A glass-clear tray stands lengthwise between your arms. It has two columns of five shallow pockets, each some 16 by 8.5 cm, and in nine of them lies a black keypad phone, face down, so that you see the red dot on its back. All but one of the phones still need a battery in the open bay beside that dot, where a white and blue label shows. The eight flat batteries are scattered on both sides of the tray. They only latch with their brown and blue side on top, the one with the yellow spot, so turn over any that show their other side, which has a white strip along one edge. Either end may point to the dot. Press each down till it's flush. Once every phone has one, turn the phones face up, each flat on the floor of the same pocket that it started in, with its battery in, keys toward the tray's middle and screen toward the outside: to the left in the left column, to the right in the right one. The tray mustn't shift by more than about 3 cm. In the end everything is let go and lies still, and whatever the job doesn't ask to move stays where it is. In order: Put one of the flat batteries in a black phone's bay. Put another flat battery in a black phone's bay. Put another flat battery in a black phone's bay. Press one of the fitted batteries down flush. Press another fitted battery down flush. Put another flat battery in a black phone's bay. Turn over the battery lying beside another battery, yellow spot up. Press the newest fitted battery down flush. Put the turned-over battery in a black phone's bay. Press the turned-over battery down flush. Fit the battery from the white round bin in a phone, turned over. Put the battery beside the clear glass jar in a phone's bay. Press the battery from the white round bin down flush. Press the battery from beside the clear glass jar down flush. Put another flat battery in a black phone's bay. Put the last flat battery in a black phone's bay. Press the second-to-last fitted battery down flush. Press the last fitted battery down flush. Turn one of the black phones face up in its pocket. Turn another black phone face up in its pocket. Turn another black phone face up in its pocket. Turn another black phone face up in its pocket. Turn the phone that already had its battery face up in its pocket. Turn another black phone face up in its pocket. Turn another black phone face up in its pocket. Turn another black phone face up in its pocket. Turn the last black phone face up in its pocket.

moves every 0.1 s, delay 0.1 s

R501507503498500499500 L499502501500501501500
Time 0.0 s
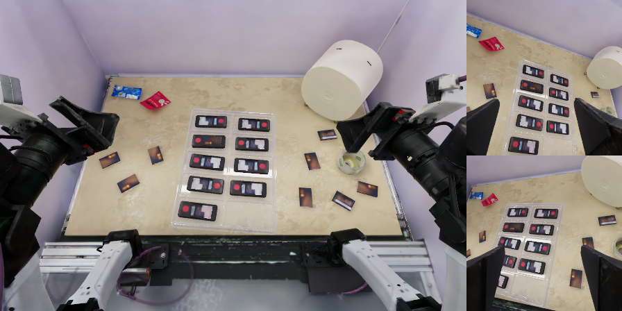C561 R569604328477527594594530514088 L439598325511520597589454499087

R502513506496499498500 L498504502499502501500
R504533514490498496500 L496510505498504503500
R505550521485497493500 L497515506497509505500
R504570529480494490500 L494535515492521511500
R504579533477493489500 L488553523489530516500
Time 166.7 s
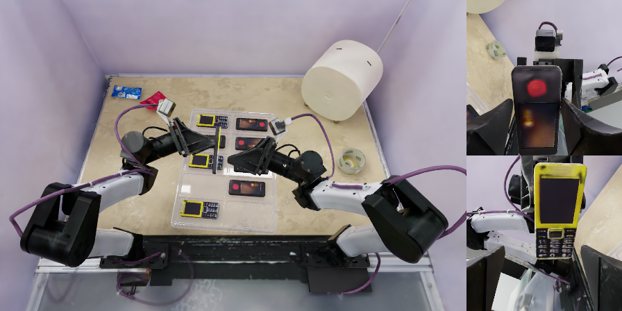C561 R502651334408479534499587550087 L492647345592483536502411454055

R501494516499508502500 L495482505502494493490
R501494515499507502500 L496484504503495495490
R501496512499506502500 L496485504504495495490
R501499508499504501500 L496487503504496496490
R501501505 L497489501503497497490
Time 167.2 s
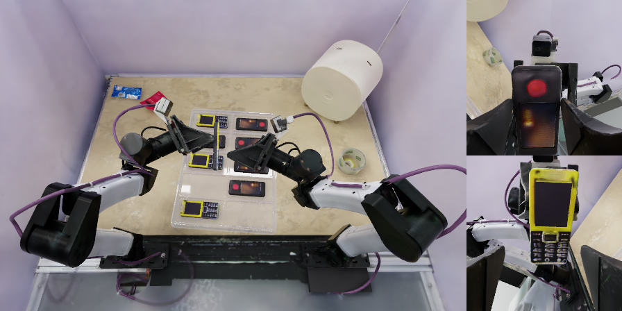C561 R502649337411478540500587549087 L492644346590480539500411454055

L498493500502498498490
L499496499
L499498499
hold
hold
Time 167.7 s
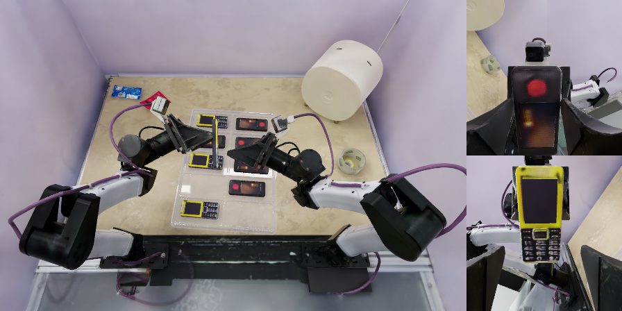C561 R502649338412478541501587549087 L491642346588477541499412452055

hold
hold
R500499498
R500499498
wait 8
R496498499500502501500
R491497499500505503500
R487497499500506503500
R484498502500507503500
R485500507500507502500
R485500510501506501500
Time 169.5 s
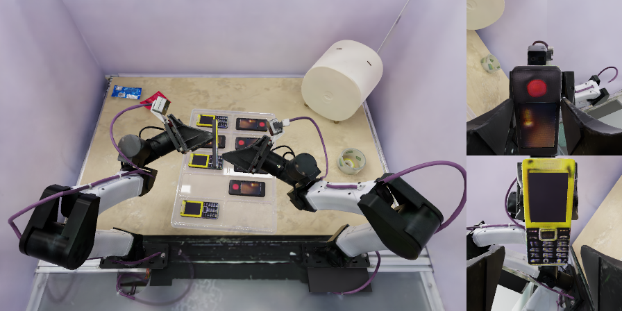C561 R497649336413476542499588548087 L491642346589477540499412453055

R488500508501505501500
R491500507502504500500
R494500505502504500500
R496501505502504499500
R497501504501503499500
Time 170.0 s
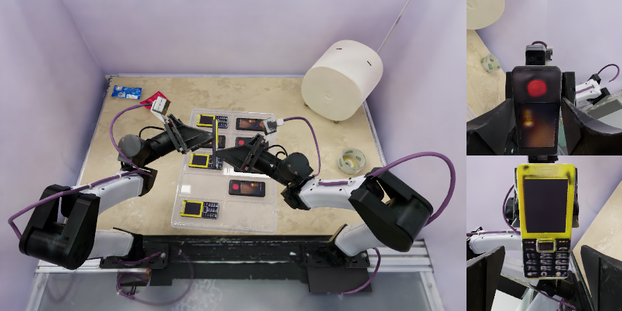C561 R494648337414474544498588548087 L491642346589477540499412453055

R498502503501503499500
R498503503501503499500
R498503503501503499500
R498503502
R499502502
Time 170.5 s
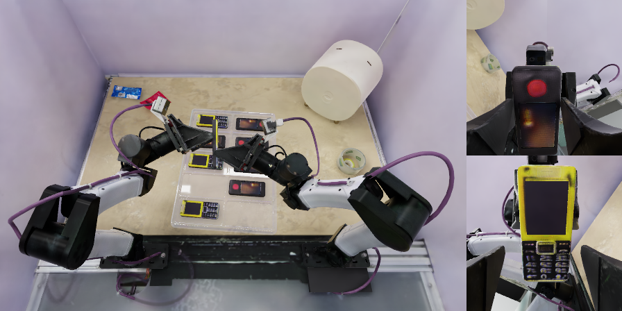C561 R494648338414475545500587549087 L491642346589477540499412453055

hold
hold
hold
hold
hold
R500500499500499500460 L500501500
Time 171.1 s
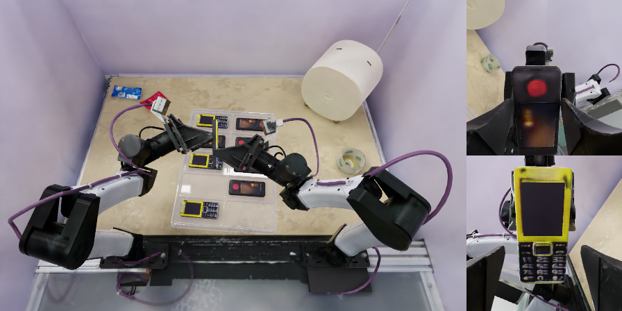C561 R494649338415475546501587549082 L491642346589477540499412453055

R500501499500499500460 L500502500
R500502499500499500465 L500503500
R500503499500499500487 L500503500
R500503499500499500487 L500504500
R500503499499499500487 L500504500
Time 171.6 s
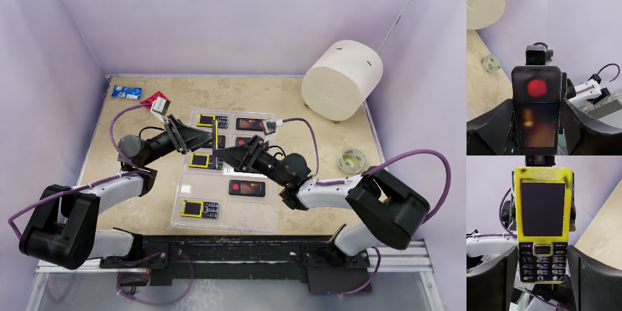C561 R494649338415474546501587550055 L491642346588477541499412453055

R501504499 L501505500500500500527
R501504499 L501505500500500500527
R504504499 L496505500500501500523
R509501499 L492505501
R515500498 L484505501
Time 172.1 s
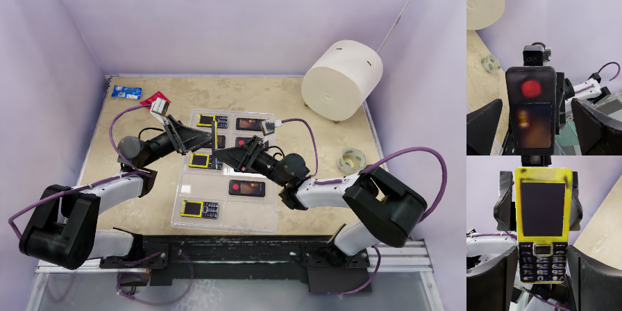C561 R493650338415475546501587549055 L491642345589477540499413452080

R521500497 L478505502
R523498497 L473509504501502504500
R523492496 L473512505503505507500
R518492494503497500490 L474522511508511516500
R514498492504495496490 L475531518512516524500
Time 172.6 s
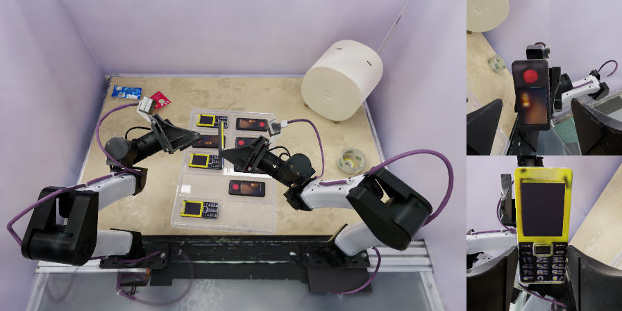C561 R499652339415477547503587549055 L480645348590480539503413450080

R514509492507490487490 L480529520515517525500
R514522493510486477490 L484530516515517525500
R512533494514481467490 L490531510510515520484
R508538492517478462490 L491531509507513517484
R502541489518475459490 L492528508504510514488
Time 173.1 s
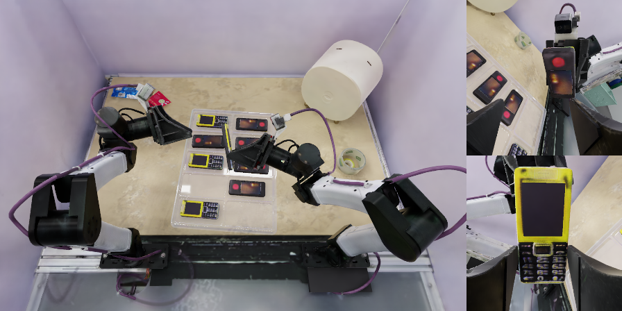C561 R503656341406493535517577561055 L475651355597499523515428432066

R500548486517475458490 L492526507503508512500
R498555485516475456490 L492527506502508511500
R496560485515475454490 L492529505501508511500
R491567485515475452490 L492532505501509513500
R488572483514474450490 L492533504503510514500
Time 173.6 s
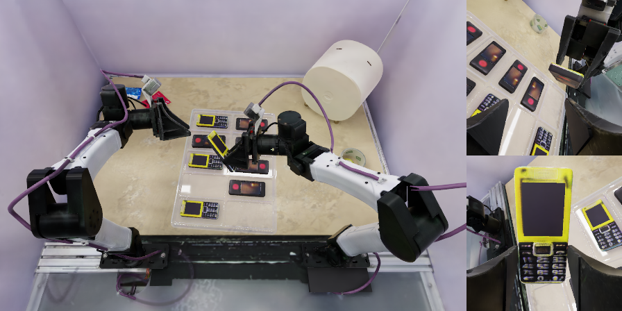C561 R497666342406533513528546584055 L473656360598512516520438424065

R486574484516476449490 L492541510508514522500
R485570488517477448490 L492550514513518530500
R485564491517479452490 L496560518517522538500
R487558494517482456490 L500566517519526543500
R498549497513487465490 L507567518521527545500
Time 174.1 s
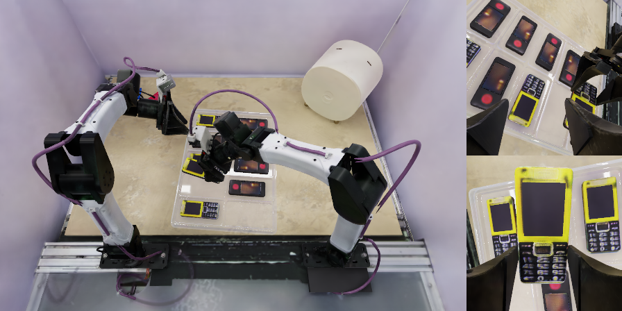C561 R480689339435576501516512598055 L471671371590544505524463410065

R506540499509492472490 L508567524522527546500
R514528500505496482490 L510566527521524544500
R515519500502499489490 L510564529520522541500
R514511499500500494490 L506556525516516532500
R511509496498500496490 L502546522513512524500
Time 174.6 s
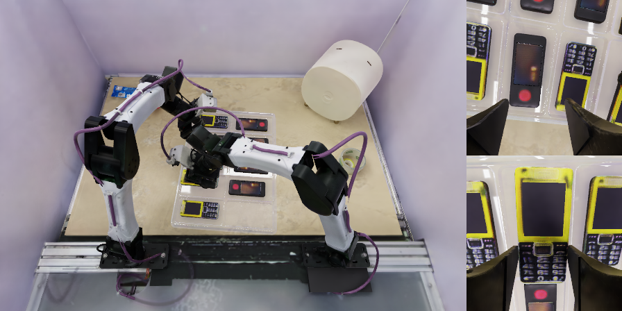C561 R479700339452588505510499600055 L479694379558581498504496400065

R510508495497500496490 L497533517508506515500
R510508494497500496490 L495525513505503508500
R510508494497500496490 L496520508502502504500
R510507494497500497490 L498519502499502502500
R510507494497500497490 L498519497497502502500
